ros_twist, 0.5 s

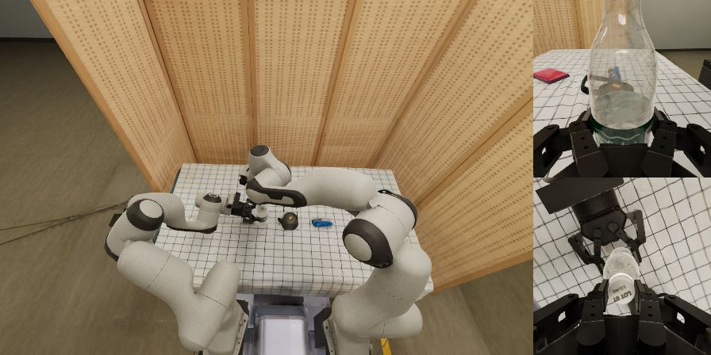R 459 138 237, 0 0 -100, 92 -40 1, 29. L 458 138 101, -3 -97 -26, -100 3 0, 58. Camera -127 75 1153, 62 4 -79, 7 -100 0

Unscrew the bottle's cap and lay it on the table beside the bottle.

right_twist: {linear: {x: 0.000, y: 0.001, z: 0.025}, angular: {x: 0.00, y: 0.01, z: 0.77}}
right_gripper: {position: 0.000}
left_twist: {linear: {x: 0.000, y: 0.000, z: 0.000}, angular: {x: 0.00, y: 0.00, z: 0.00}}
left_gripper: {position: 0.017}
